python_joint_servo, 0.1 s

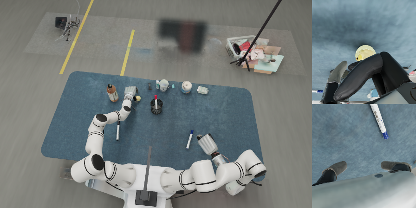R joints 18 -76 -28 -84 -99 100 -57, 276 -328 128, 48 -9 -87, 65 71 29, 63, tips 3 87 132, -6 142 144, -16 85 90, -29 92 71, -48 91 67. L joints -65 -106 -27 -41 3 32 50, 592 160 49, 8 -45 -89, 99 15 1, 70, tips 1 86 131, 14 146 141, 21 84 89, 45 91 98, 52 87 60. Camera -99 -32 1259, 47 3 -88, 10 -100 2
right.servo_j([0.322, -1.335, -0.483, -1.460, -1.731, 1.742, -0.997])
right.gripper.move(0.063)
right.move_thumb(0.003, 0.087, 0.132)
right.move_index(-0.006, 0.142, 0.144)
right.move_middle(-0.016, 0.085, 0.090)
right.move_ring(-0.029, 0.092, 0.071)
right.move_little(-0.048, 0.091, 0.067)
left.servo_j([-1.134, -1.852, -0.466, -0.709, 0.048, 0.556, 0.871])
left.gripper.move(0.070)
left.move_thumb(0.001, 0.086, 0.131)
left.move_index(0.014, 0.146, 0.141)
left.move_middle(0.021, 0.084, 0.089)
left.move_ring(0.045, 0.091, 0.098)
left.move_little(0.052, 0.087, 0.060)

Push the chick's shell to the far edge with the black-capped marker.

right.gripper.move(0.069)
right.move_thumb(0.003, 0.088, 0.132)
right.move_index(-0.006, 0.141, 0.144)
left.servo_j([-1.071, -1.723, -0.424, -1.023, 0.110, 0.734, 0.898])
left.gripper.move(0.076)
left.move_thumb(0.001, 0.086, 0.130)
